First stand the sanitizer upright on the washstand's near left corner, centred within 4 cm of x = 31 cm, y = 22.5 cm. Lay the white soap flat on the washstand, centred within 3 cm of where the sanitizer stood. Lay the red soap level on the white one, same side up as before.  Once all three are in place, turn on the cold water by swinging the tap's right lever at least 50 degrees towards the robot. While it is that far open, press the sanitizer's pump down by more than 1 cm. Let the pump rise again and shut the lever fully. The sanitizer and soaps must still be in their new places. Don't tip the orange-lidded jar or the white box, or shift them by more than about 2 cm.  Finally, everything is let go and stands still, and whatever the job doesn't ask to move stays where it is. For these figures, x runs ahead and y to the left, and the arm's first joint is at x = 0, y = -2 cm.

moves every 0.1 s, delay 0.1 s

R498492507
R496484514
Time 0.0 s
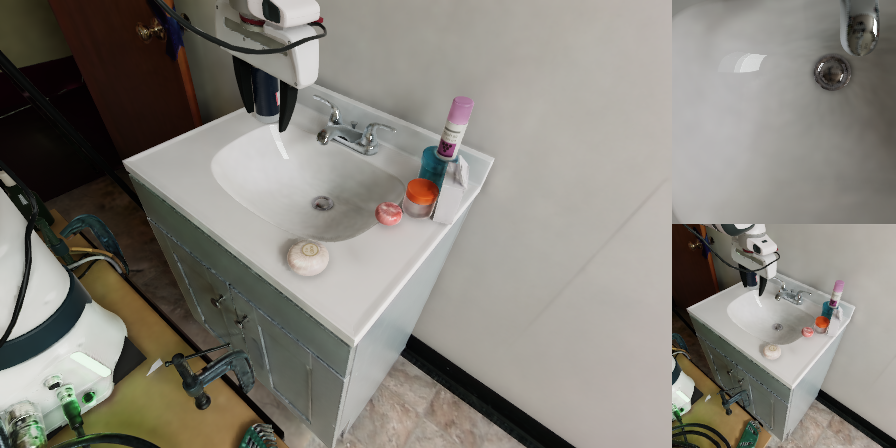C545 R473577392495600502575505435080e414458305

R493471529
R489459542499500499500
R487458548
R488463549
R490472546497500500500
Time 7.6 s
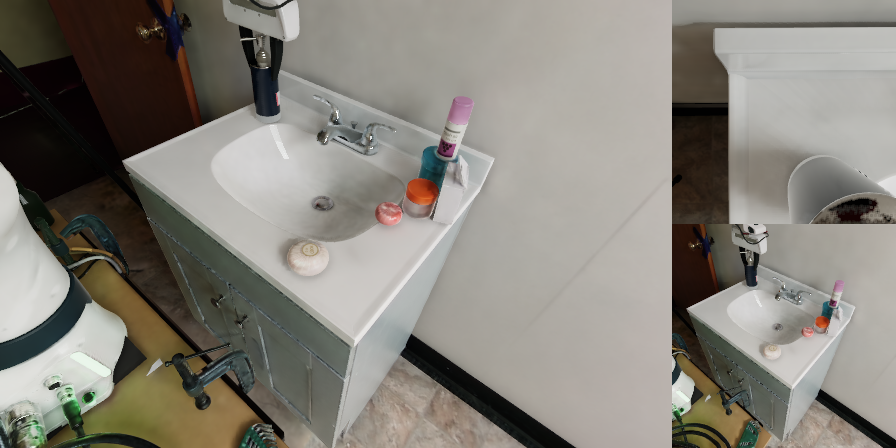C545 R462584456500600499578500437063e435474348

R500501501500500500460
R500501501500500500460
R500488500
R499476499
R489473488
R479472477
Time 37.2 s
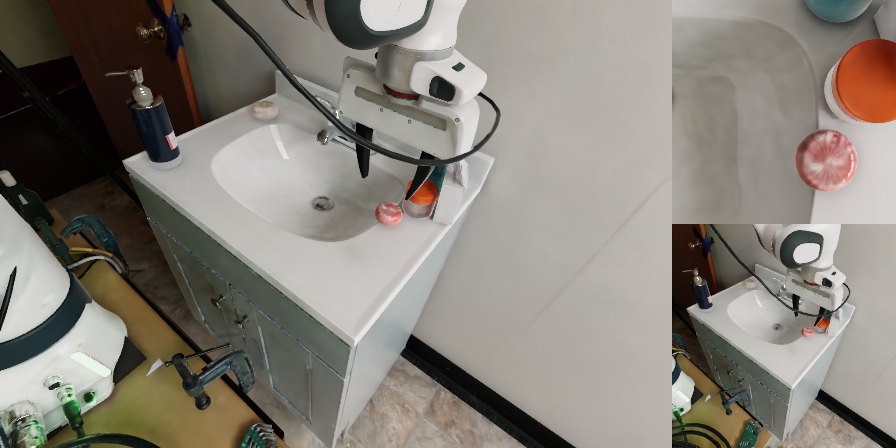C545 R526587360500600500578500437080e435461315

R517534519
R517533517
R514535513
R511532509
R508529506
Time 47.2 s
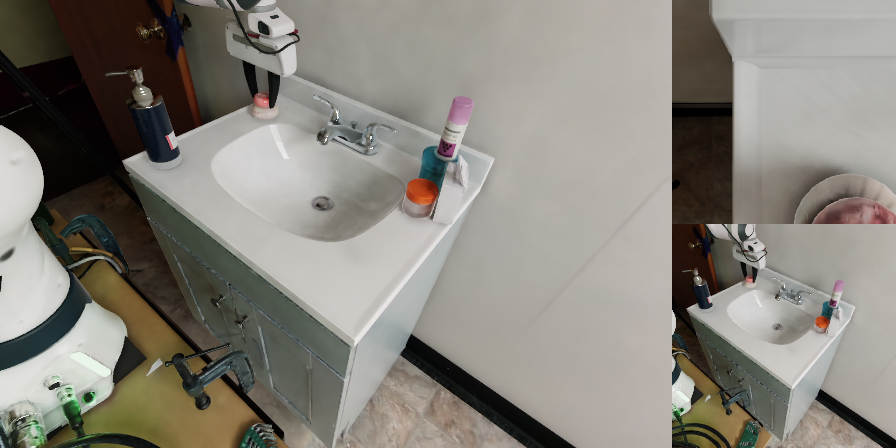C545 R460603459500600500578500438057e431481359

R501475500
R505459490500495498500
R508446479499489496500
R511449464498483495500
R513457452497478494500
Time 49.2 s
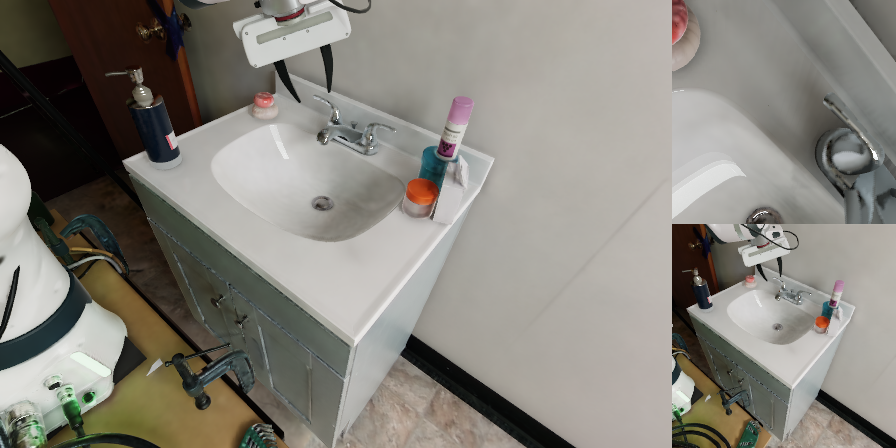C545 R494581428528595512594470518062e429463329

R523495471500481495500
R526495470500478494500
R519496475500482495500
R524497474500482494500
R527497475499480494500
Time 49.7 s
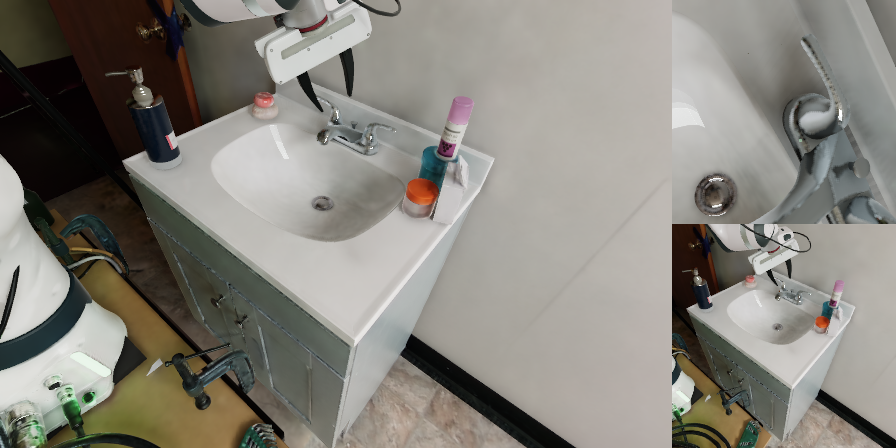C545 R505581420532593518585463538062e431462326

R522497478499482495500
R528500479500482495500
R532502482500482495500
R532504484500482495500
R536512488500484495500
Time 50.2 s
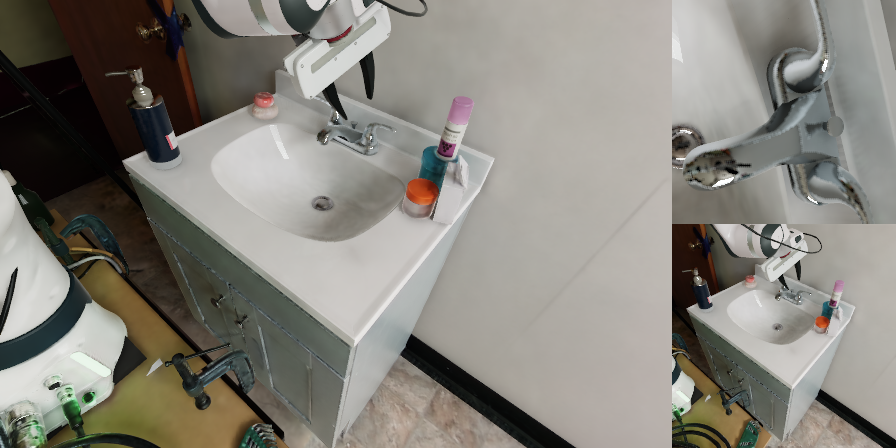C545 R517580414534591525572458555062e433463325

R538518493500484495500
R535520498500486496500
R529524506500490497500
R523524510500494498500
R517523513500496499500
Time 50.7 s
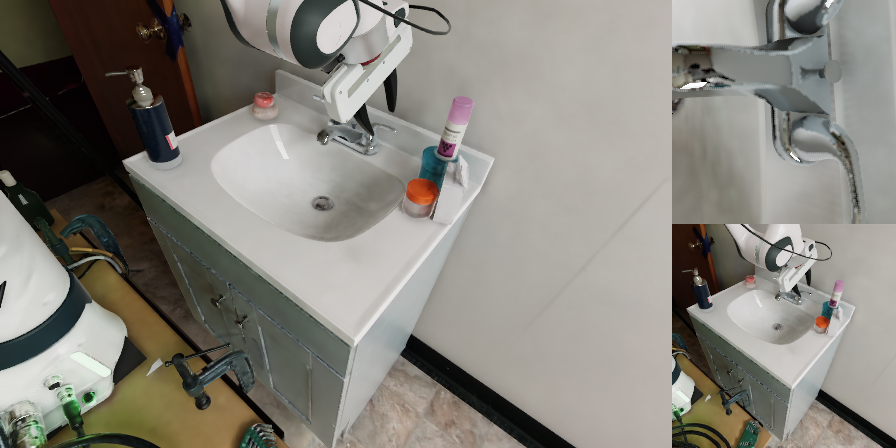C545 R529586411534589530561455565062e440466329

R514520513500497499500
R512516511
R511512508
R510509507
R509508506
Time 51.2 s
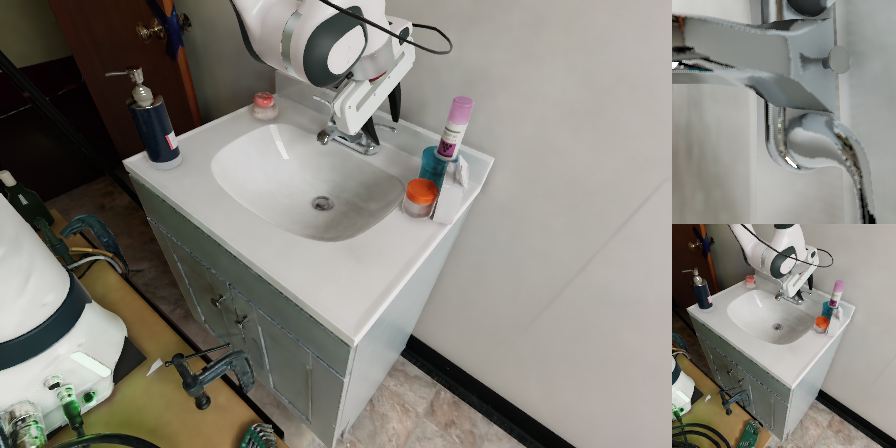C545 R532593414534589530559455567062e445470335

R508507505
R508508505
R507507504
R506504503
R505502502
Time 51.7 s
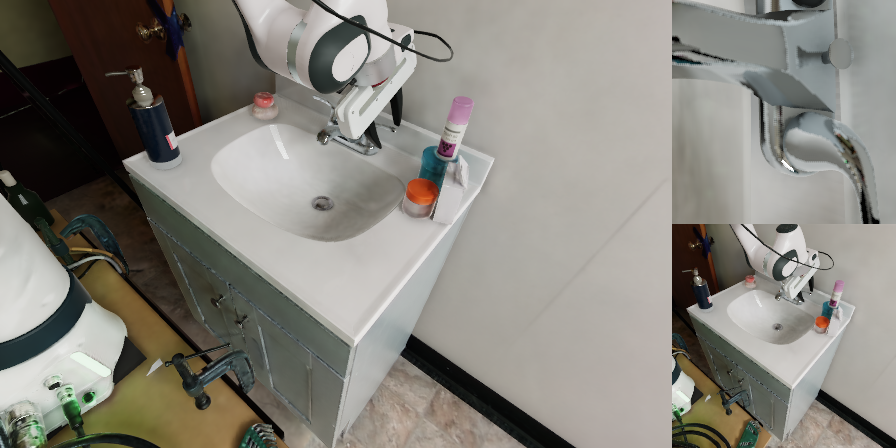C545 R534596416534589530559455567062e447472337

R504500502
R504499501
R503499501
R503500500
hold
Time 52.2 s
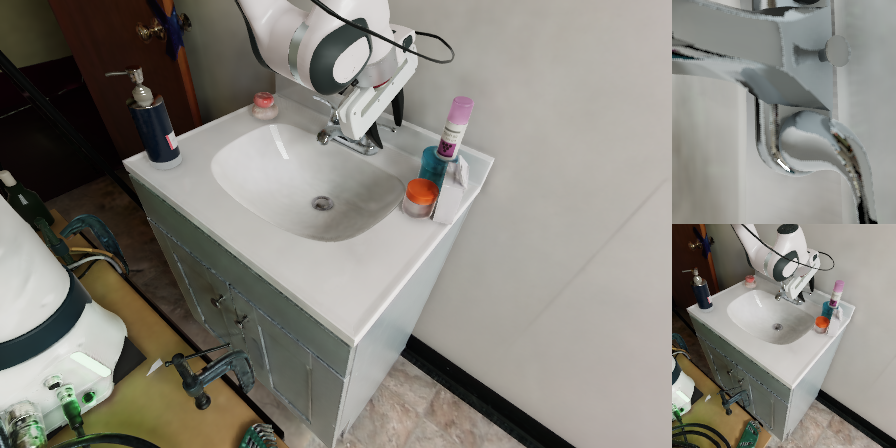C545 R535596416534589530559454567062e448473337

hold
hold
hold
hold
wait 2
R500499500500500500460
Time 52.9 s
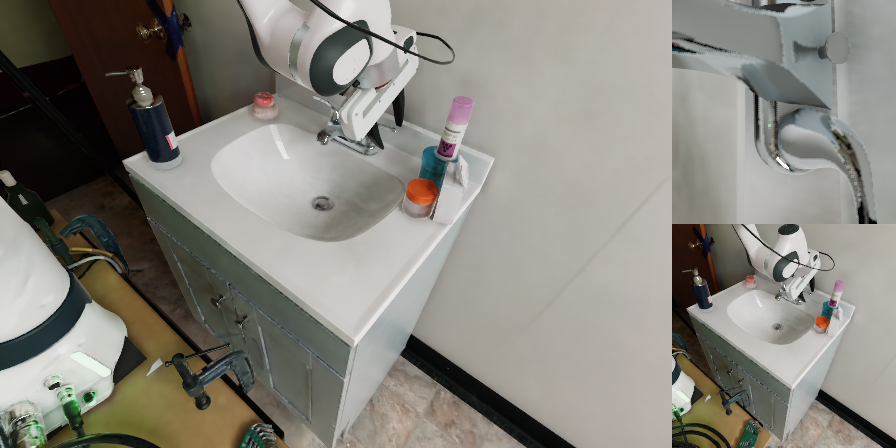C545 R535597416534589531558454567062e448473337

R500499500500500500460
R500499500500500500460
R499500500500500500473
R499500499500500501488
R499501499500501501490
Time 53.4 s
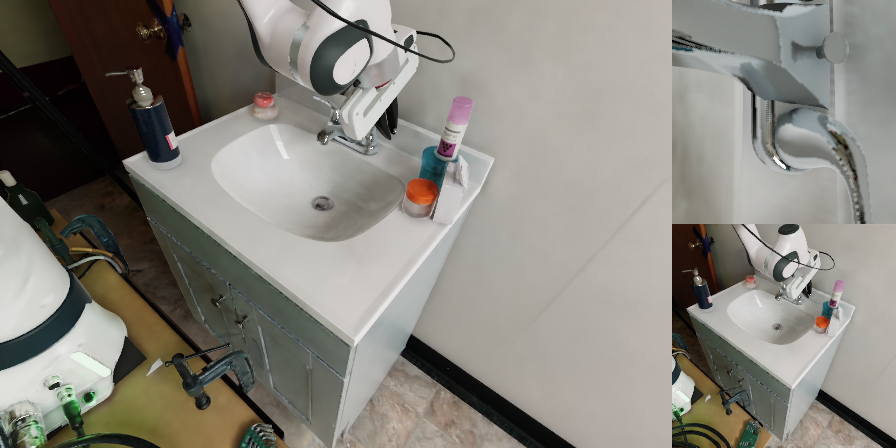C545 R535596417535588531557454568011e448473337

R499501499500501501490
R499501499500502501490
R497501498501505503490
R496501496501508505490
R494501494501515509490
R492501492502521513490
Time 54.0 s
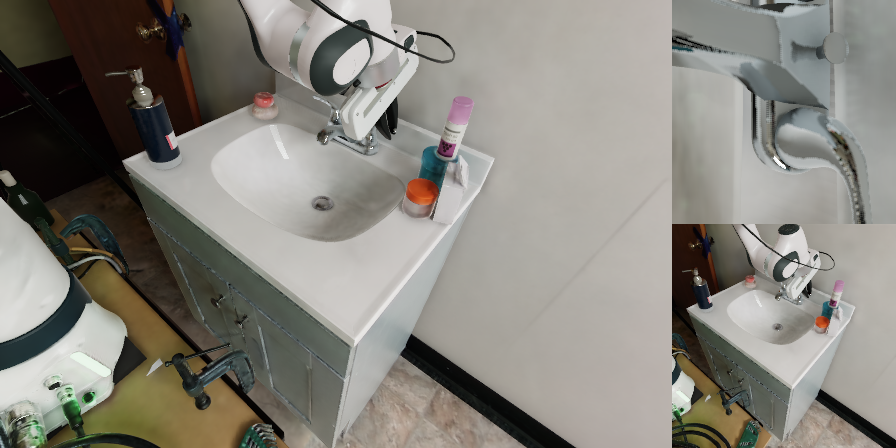C545 R535596417534589531558454567011e448473337

R489501490502526516490
R487501489501528517490
R484501488500529517490
R483501487500530517490
R481501487500531517490
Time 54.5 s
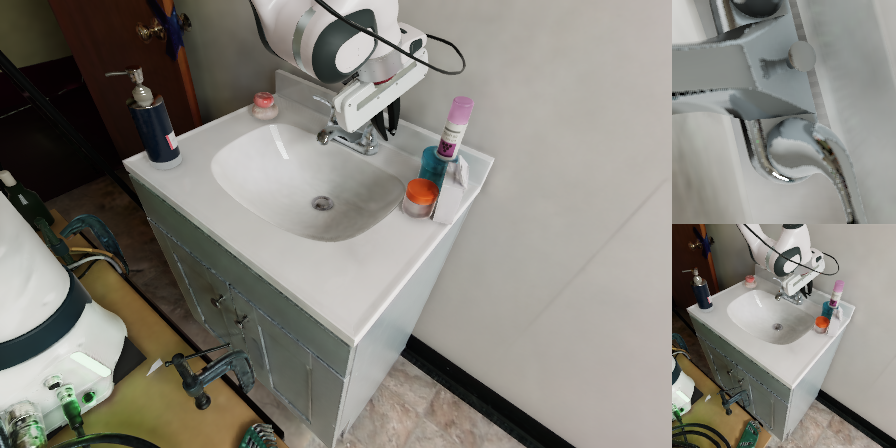C545 R534597416529592526578462550015e447473338

R479501488499531517490
R478501488499531517490
R477501489498531517490
R476502490498532516490
R475502492497532515490
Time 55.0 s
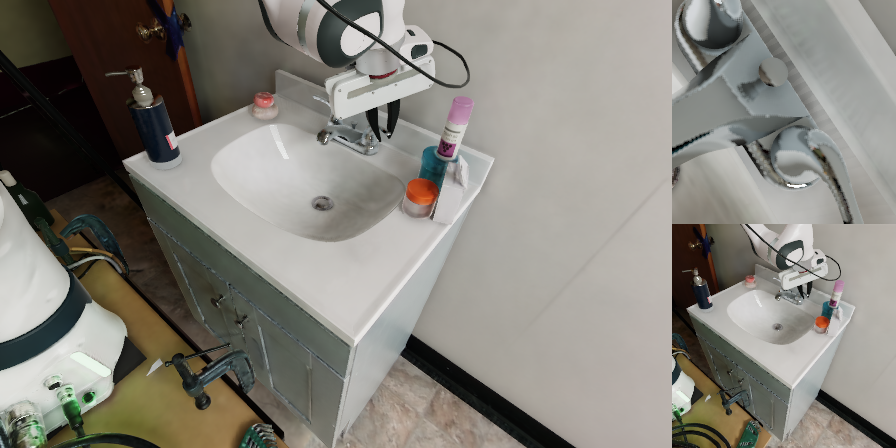C545 R531597414521596519594475524016e445472339

R474502493497532515490
R474502495496531514490
R477501496497524511490
R477501497496523510490
R477501499496524511490
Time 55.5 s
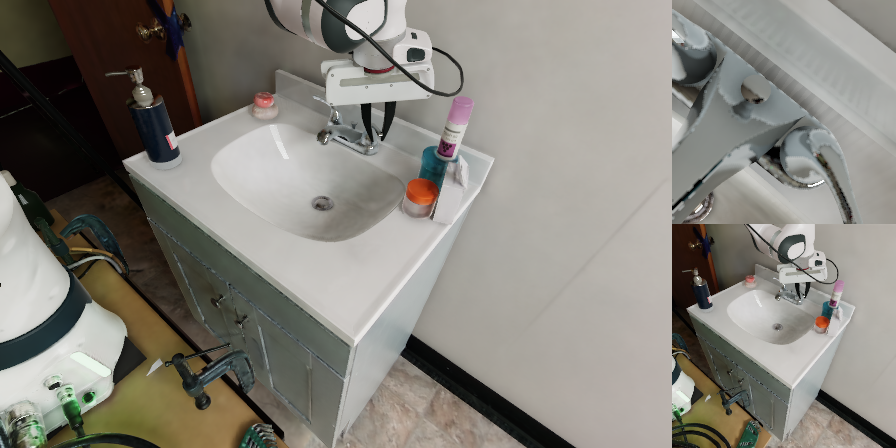C545 R528597412514598512599486495016e443472339

R478501499496521510490
R479501500496520509490
R479501500496519509490
R481501501497515507490
R483501501497511506490
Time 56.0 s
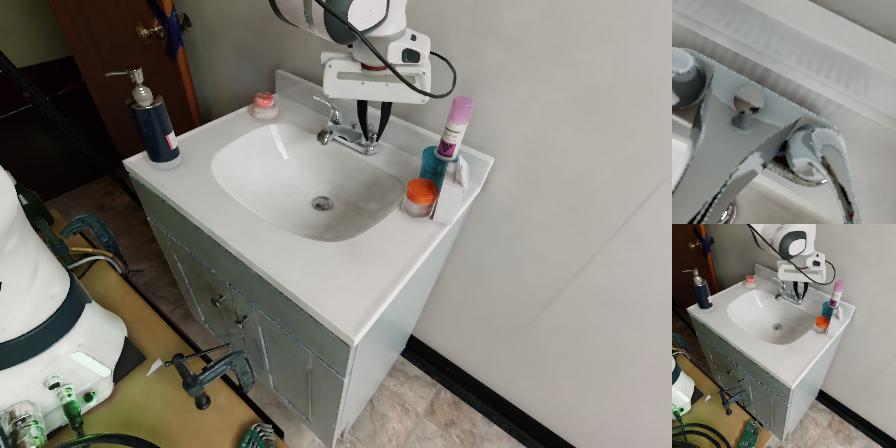C545 R525597412509599507597493477016e443472340

R484501501497508505490
R485501501498507505490
R485501501498507504490
R485501501498506504490
R486501501498505504490
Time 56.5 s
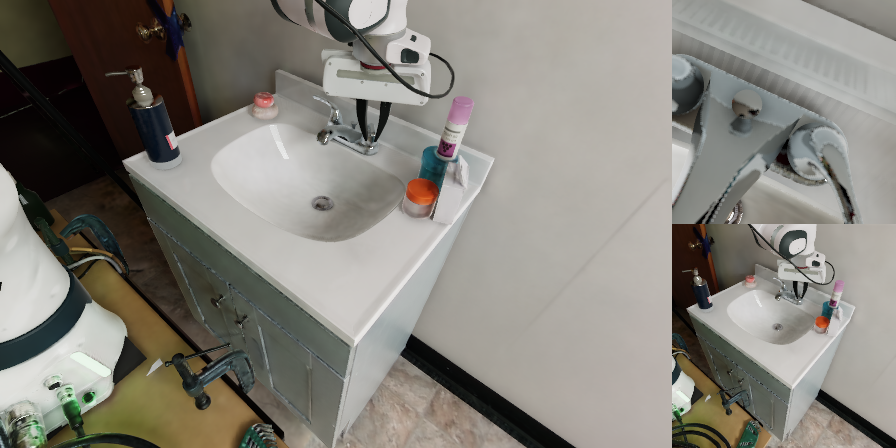C545 R525597412508599507596494473016e443472341

R486501501498504504490
R486501501498504503490
R486501501498504503490
R486501501498504503490
R487501501498504503490
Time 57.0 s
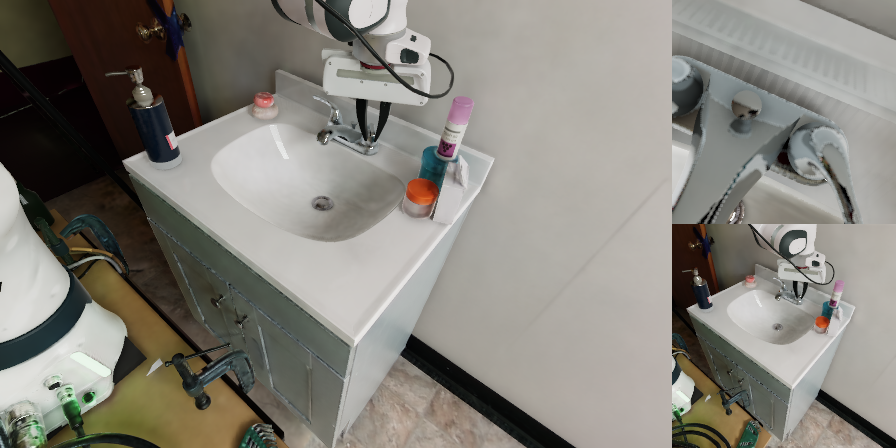C545 R525597412508600506596494472015e443473341

R487501501498503503490
R487501501498503503490
R487501501498503503490
R487501501498503503490
R484501502498508503490
R481501503499512504490
R479501504499516504490
R477501505499518504490
R479501505499514503490
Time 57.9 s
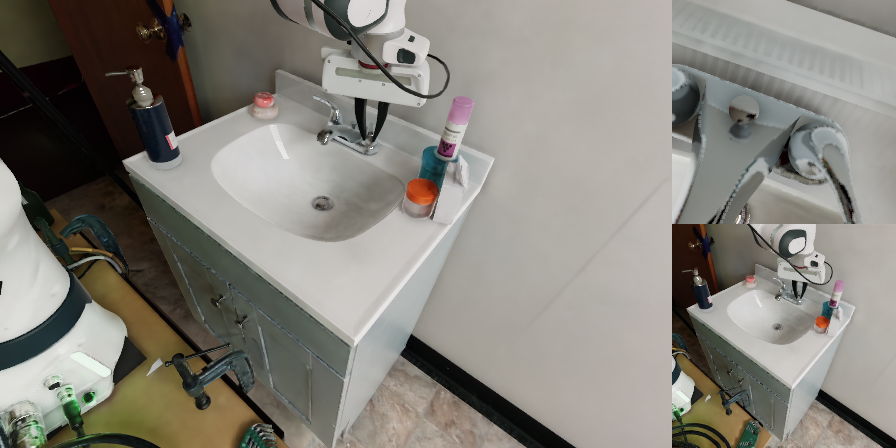C545 R524597412507600505593495464015e442472341

R481501505500510503490
R482501505500506502490
R483501505500505502490
R483501504500504502490
R483501504500504502490
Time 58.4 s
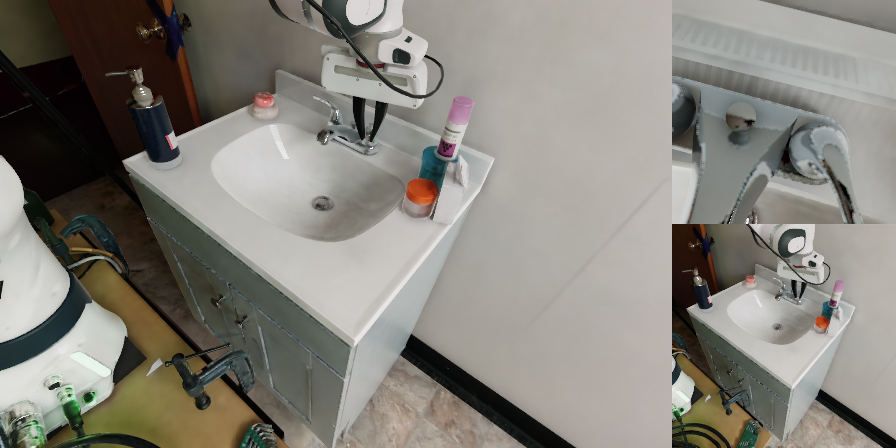C545 R523597412507600505591496458015e442472341

R483501504500504502490
R483501504500504502490
R483501504500504502490
R483501504500504502490
R483501504500504502490
R483501504500503502490
R483501504500503502490
R492500502500502501516
R500499500500500500516
R501487500500499500512
R504475497
R497454495499500499500
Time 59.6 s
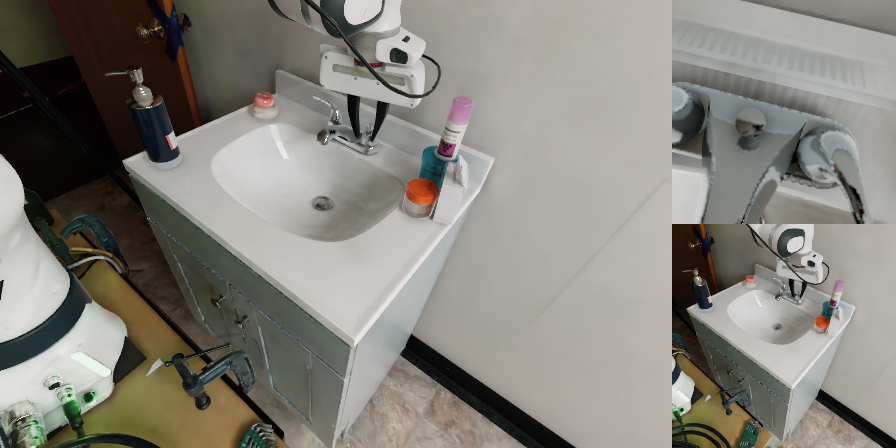C545 R522596413506600506590497457030e441472341

R489436492
R476438488498502500500
R465448484497503500500
R458463481497503500500
R467479480497502499500
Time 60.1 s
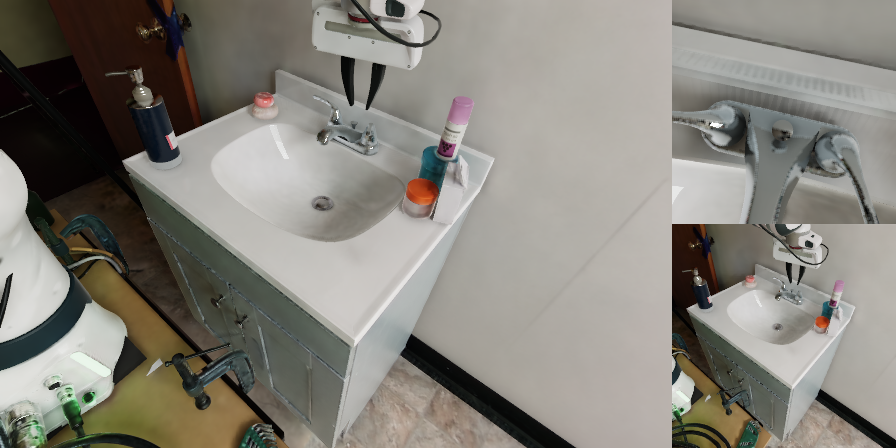C545 R516579415505600506589498455030e436467333

R465486478497502499500
R462487477497503499500
R456485477497504500500
R464486480497503500500
R463484480498502499500
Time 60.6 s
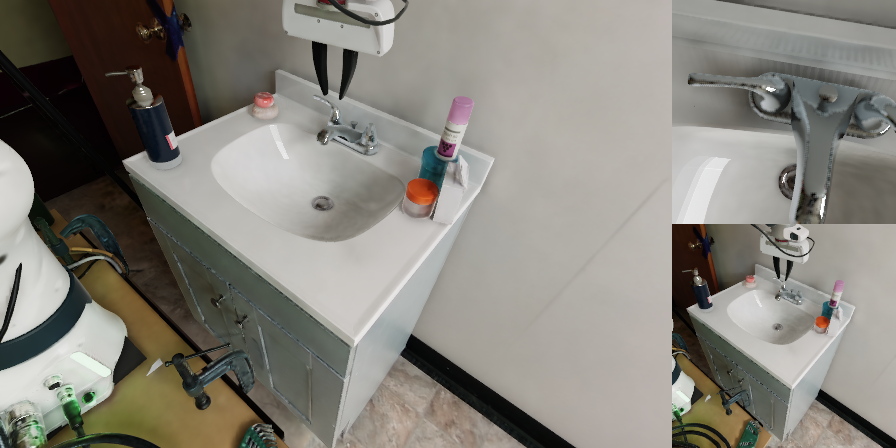C545 R502574413503600505587499451030e430462325

R462483479498503499500
R457483478497503499500
R465486479497502499500
R464485480498502499500
R463485479498503498500
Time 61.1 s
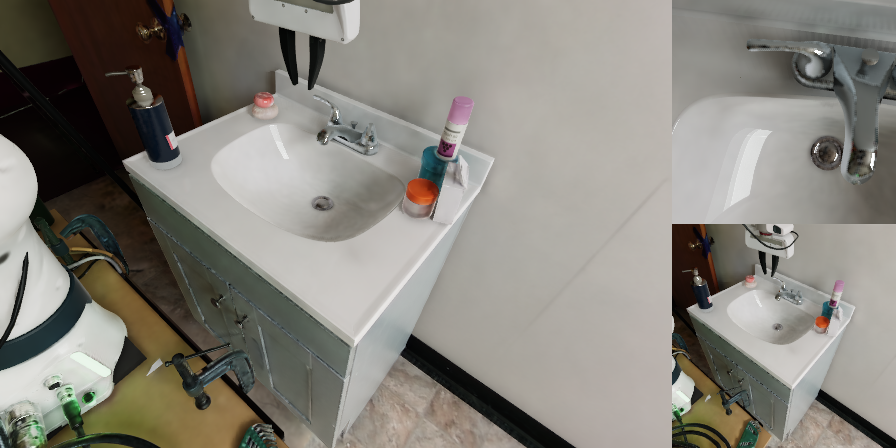C545 R487569411502600504585501448030e425459316

R459484478498504498500
R467486480498503498500
R466486480498503498500
R465486479498503498500
R461485479497503498500
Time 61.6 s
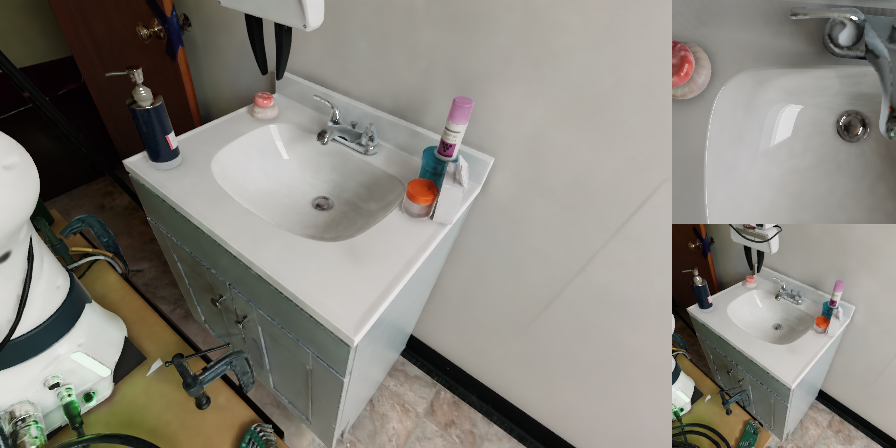C545 R473564410500600503583502444030e421458308

R470488480498502498500
R468488481498502498500
R466488480498503498500
R461488480498503498500
R469490483499503498500
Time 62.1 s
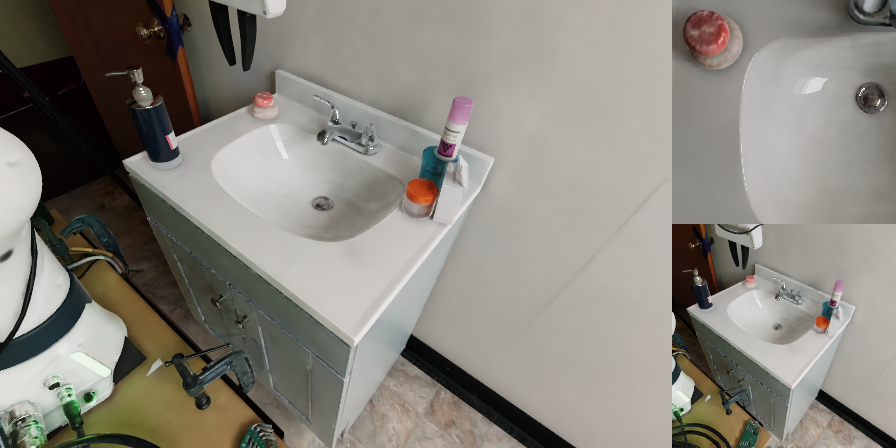C545 R459560407499600501581501441030e417458300

R467491483499502498500
R464492482499503499500
R458493482499503499500
R467494484
R467495484
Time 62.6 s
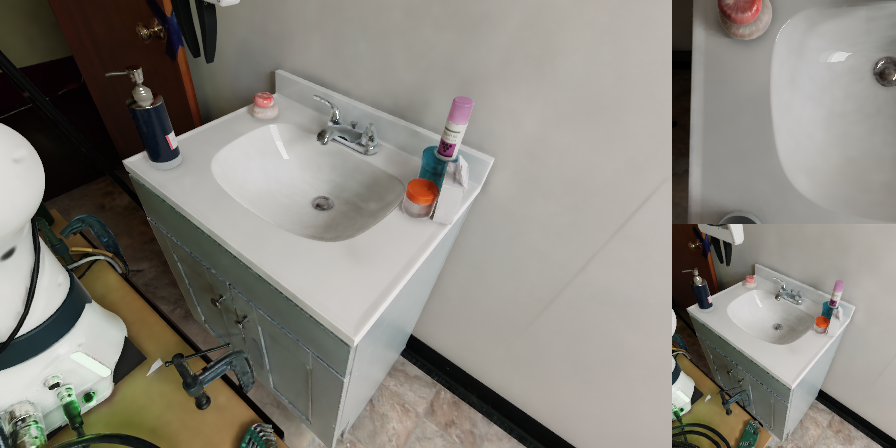C545 R444557405499600500579501439030e414458294

R465496484
R460496484499502500500
R469497485
R468498485
R470499486
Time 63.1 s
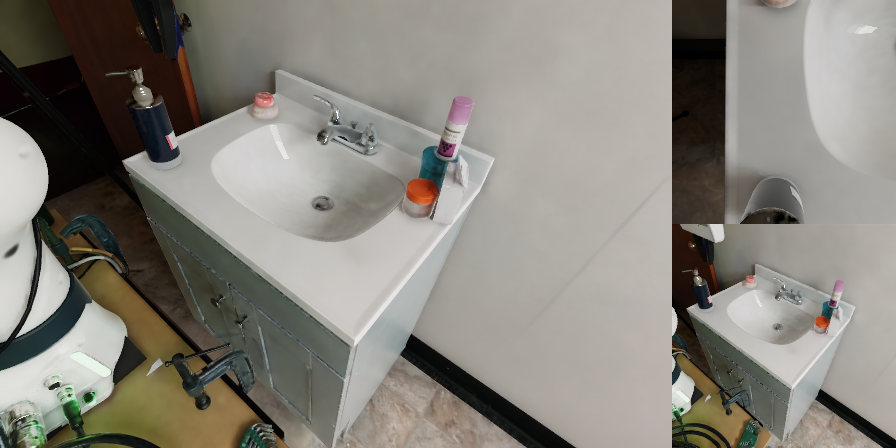C545 R430555404499600500579501438030e411459289

R470500486
R473500487
R480500487
R486499488
R490500488
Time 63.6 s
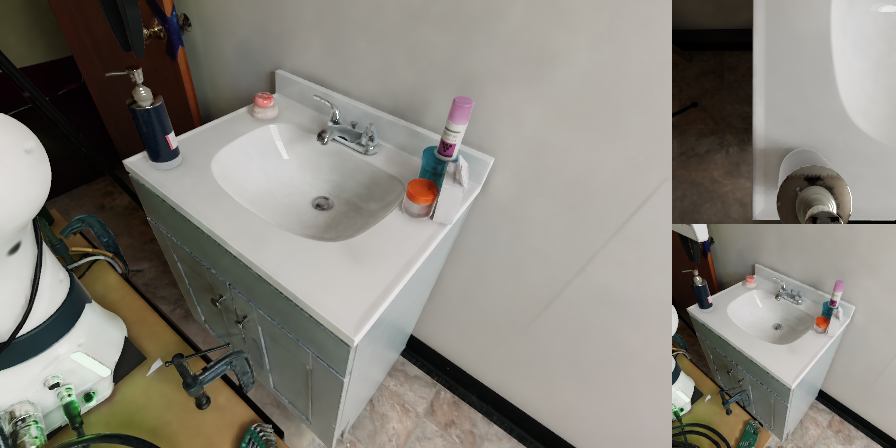C545 R418555403498600500578501438030e410459286

R492500489
R493500489
R494500490
R495500490
R495500490
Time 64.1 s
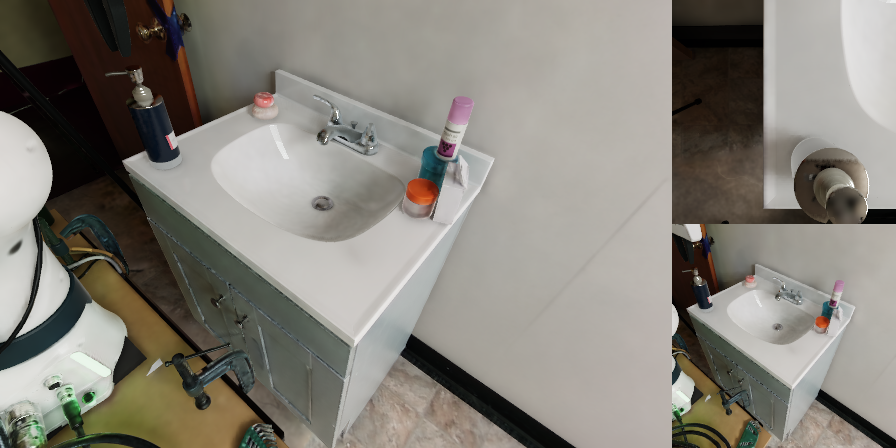C545 R413555402498600500578501438030e410460285

R497500490
R500500490
R502500490
R504500490
R504500490
